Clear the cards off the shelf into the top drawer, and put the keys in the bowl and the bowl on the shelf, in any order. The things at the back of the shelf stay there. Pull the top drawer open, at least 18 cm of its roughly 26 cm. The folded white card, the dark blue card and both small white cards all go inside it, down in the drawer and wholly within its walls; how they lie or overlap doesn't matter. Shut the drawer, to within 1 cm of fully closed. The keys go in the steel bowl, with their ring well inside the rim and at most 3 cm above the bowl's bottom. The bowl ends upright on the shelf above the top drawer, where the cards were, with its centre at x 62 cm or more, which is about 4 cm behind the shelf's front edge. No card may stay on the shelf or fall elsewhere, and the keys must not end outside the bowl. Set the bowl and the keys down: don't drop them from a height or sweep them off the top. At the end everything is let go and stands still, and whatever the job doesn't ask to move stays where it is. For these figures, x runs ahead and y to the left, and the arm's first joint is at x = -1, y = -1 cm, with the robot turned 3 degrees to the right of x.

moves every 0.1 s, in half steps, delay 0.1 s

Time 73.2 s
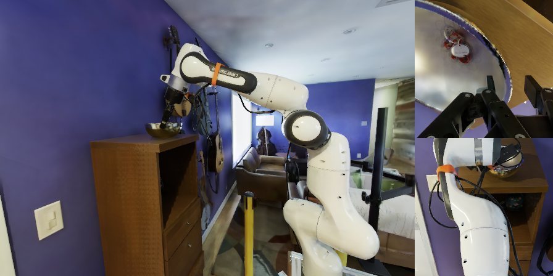C507 R450507438454587519512527405040e577510388

R489518509
R491514509
R493510507
R497504508
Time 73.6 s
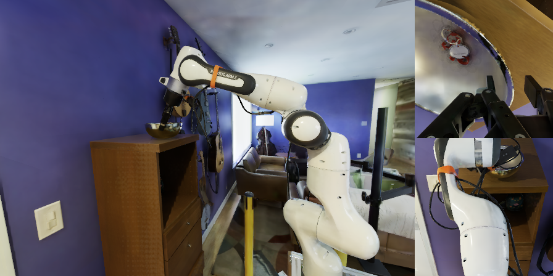C507 R448509438454587519513527405040e577510388

R497502506
R497500506
R497500506
R499500506
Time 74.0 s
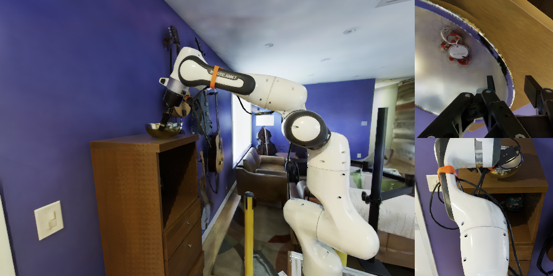C507 R448510438453587518513527405040e577510388

R499500504500498500460
R498498500502498500460
R498498498502500500464
R498498498500500500474
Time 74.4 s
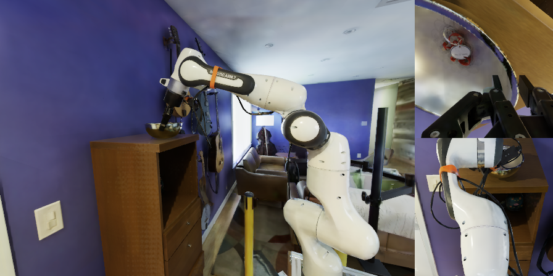C507 R448510439453587517515527405016e577510388

R500498498500500500484
R502498498500500500489
R502498498500500500489
R502498498500500500489
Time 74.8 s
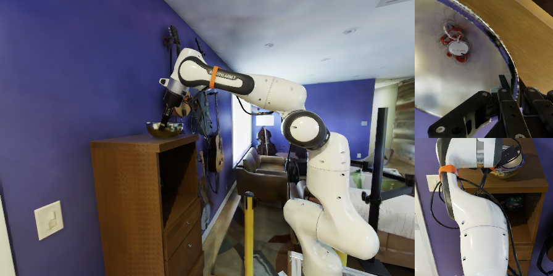C507 R448510439453586517515527405011e577510388

hold
hold
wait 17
R509480495
R517460492
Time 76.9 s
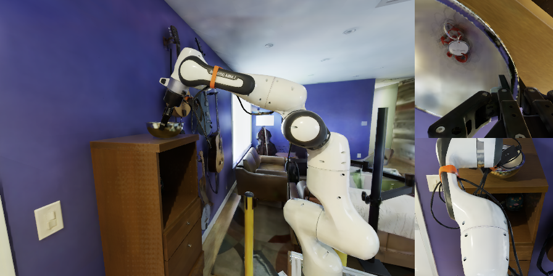C507 R448509439453587517515527405011e577510388

R543456484
R562464476
R579476469
R590488460496498501490
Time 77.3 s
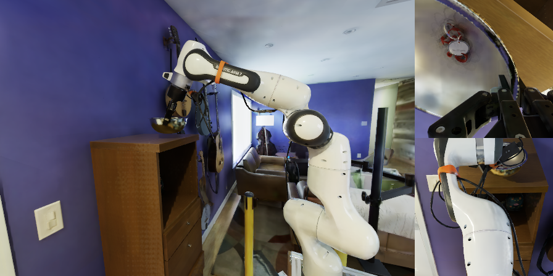C507 R454504437454587521513529405011e581510389

R595500457494494503490
R595510457492494503490
R571516466494494503490
R571518468496496501490
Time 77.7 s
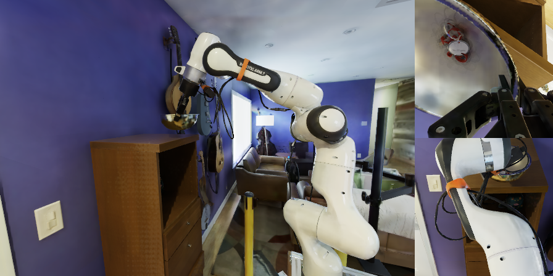C507 R470500432453586519513528405011e596510397

R573520466
R582520463
R565518469e569520528
R569520471e569524530
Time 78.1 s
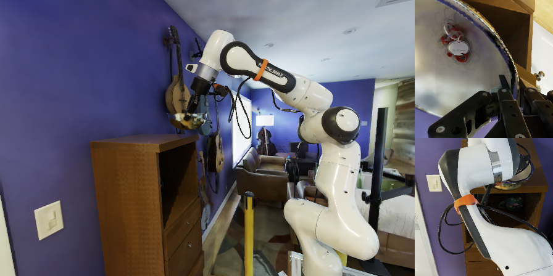C507 R479500428453586518514527405011e606512401

R573522472
R582524465
R565522471
R560540474
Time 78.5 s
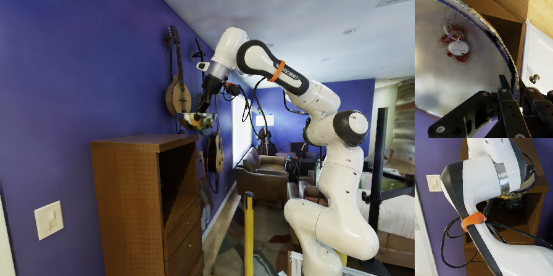C507 R492500423453586517514527405011e617516405

R558562478
R562580476
R545568480
R530578486
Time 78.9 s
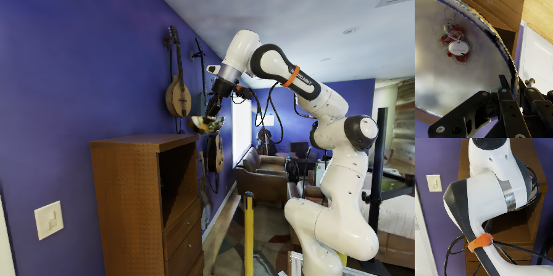C507 R500505421453587517514527405011e625520407

R515590492
R505606497
R497590495e544538520
R492592497e541538522
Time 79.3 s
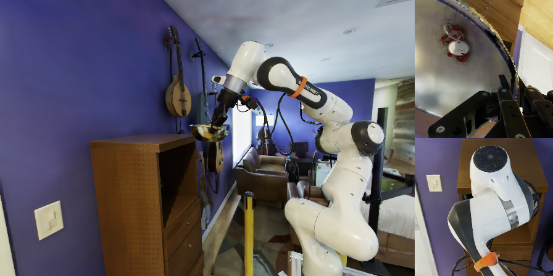C507 R504516420454587518514527405011e633525410

R488596500
R484606502
R484590500
R482592501
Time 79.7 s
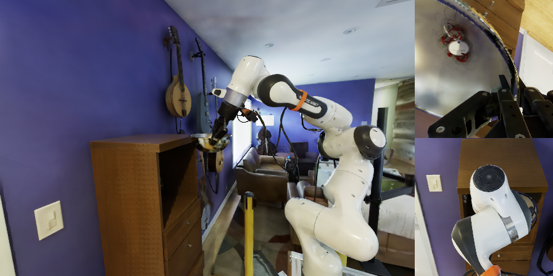C507 R504528421455587519514528405011e638530413

R479592503
R475602507
R479586505
R475586507
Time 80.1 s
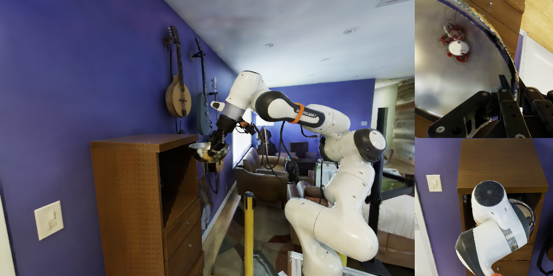C507 R502540422454587518514528405011e640533415

R470588510
R464596513e504512513
R468580512e502510512
R464580511
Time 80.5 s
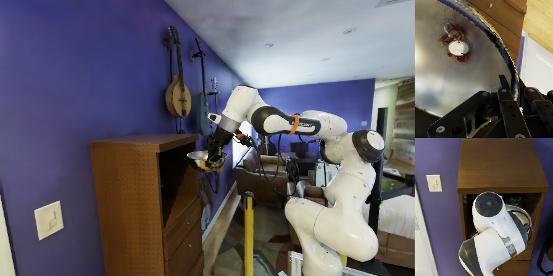C507 R498551424454587519514528405011e641535417

R458580508
R450588509
R457574506
R454576508
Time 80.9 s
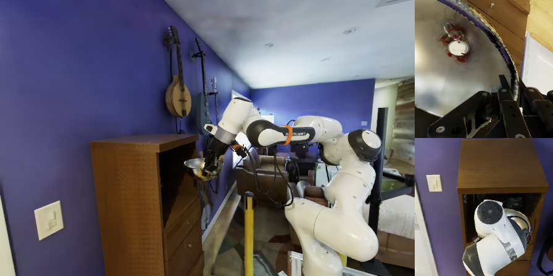C507 R493563426453586518514528405011e640535418

R450578511
R443588514
R452574511
R450576511
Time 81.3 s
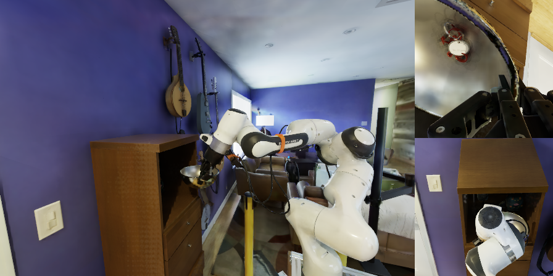C507 R488573428453586518514528405011e637534420

R447578515
R443586518
R453574516
R447570519e441468506
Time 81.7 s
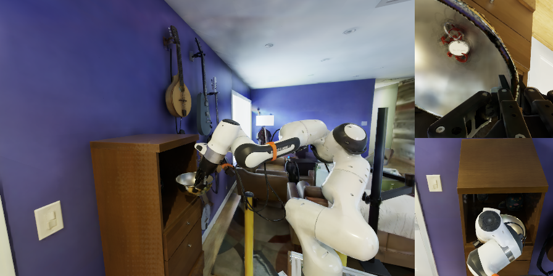C507 R482582430453586518515527405011e633531421

R438566524e428466506
R429570528
R440556528
R430544535
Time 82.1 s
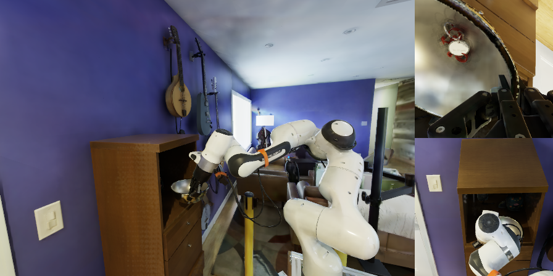C507 R474593432452587516516526405011e623528423

R419534541
R408534548
R423526544
R427524544
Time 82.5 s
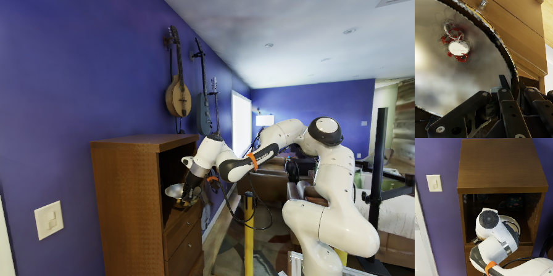C507 R464598435453587515516525405011e613525424

R434518541
R438516542
R446514539
R453510534
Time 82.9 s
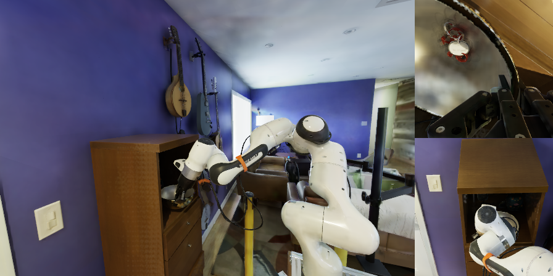C507 R457600438453587516516527405011e604523425

R466506529
R476510525
R485512522
R489516521
